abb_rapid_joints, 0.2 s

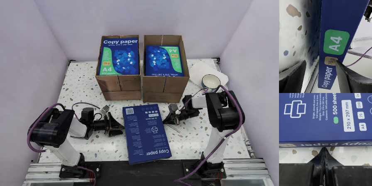R joints 6 115 51 -42 -75 -106, 244 -121 18, -17 95 -26, 98 17 -1, 0. L joints -6 101 15 41 65 -52, 197 112 40, 20 -93 -30, 14 -27 95, 58. Camera -80 -1 851, 54 1 -84, 0 -100 -2
T_ROB_R: MoveAbsJ [5.6,114.5,51.4,-42.1,-74.5,-105.6], vmax, fine, tool0;
T_ROB_R: g_MoveTo 0.0;
T_ROB_L: MoveAbsJ [-6.2,100.7,14.8,41.2,64.9,-52.4], vmax, fine, tool0;
T_ROB_L: g_MoveTo 57.9;

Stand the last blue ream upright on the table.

T_ROB_R: MoveAbsJ [9.1,115.3,50.5,-43.6,-80.8,-106.5], vmax, fine, tool0;
T_ROB_L: MoveAbsJ [-12.4,105.6,15.7,58.9,59.9,-68.0], vmax, fine, tool0;
T_ROB_L: g_MoveTo 62.3;
